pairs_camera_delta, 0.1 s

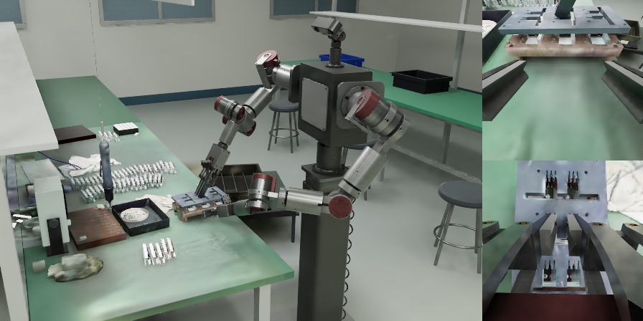R -162 128 1958, -44 89 10, -47 -33 82, 12. L -97 191 1859, -43 14 89, 88 -16 45, 80. Camera 871, 0 -94 -34

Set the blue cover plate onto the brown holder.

R: position x=+1 y=+3 z=+0 rotation rx=+0.0 ry=+0.0 rz=+0.1 grip=-12 | L: position x=+0 y=+0 z=+0 rotation rx=-0.1 ry=+0.0 rz=-0.1 grip=+2
